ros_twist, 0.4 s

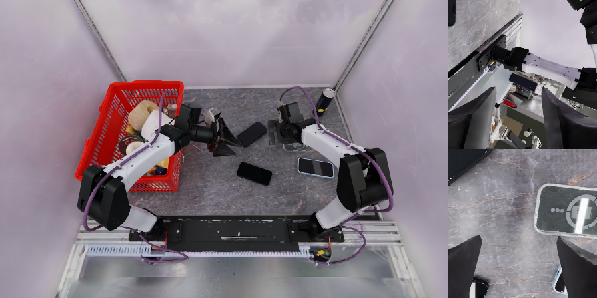R 370 -210 84, 55 1 -84, 9 -99 5, 83. L 246 -3 233, 6 -91 -40, 13 -39 91, 48. Camera -109 17 851, 49 3 -87, 1 -100 -3

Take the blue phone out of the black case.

right_twist: {linear: {x: 0.066, y: 0.072, z: -0.014}, angular: {x: 0.08, y: -0.06, z: -0.70}}
right_gripper: {position: 0.084}
left_twist: {linear: {x: 0.000, y: 0.000, z: 0.000}, angular: {x: 0.00, y: 0.00, z: 0.00}}
left_gripper: {position: 0.048}
